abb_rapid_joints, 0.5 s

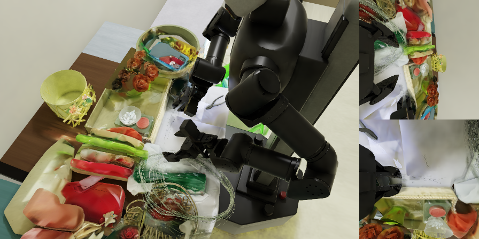R joints -42 -20 95 -112 -20 88 -13, 322 -26 48, 48 4 -88, 87 8 48, 18. L joints 60 13 5 -143 10 25 1, 263 233 173, 80 -11 -59, -15 -99 -1, 92. Camera 14 756 1264, 19 -50 -84, -94 -35 0
T_ROB_R: MoveAbsJ [-42.4,-19.8,94.8,-112.0,-20.2,88.2,-12.5], vmax, fine, tool0;
T_ROB_R: g_MoveTo 17.6;
T_ROB_L: MoveAbsJ [59.8,13.4,4.6,-143.1,10.4,25.4,0.9], vmax, fine, tool0;
T_ROB_L: g_MoveTo 92.4;

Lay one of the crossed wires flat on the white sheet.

T_ROB_R: MoveAbsJ [-56.4,-18.3,93.9,-113.0,-68.1,89.1,-41.7], vmax, fine, tool0;
T_ROB_R: g_MoveTo 18.0;
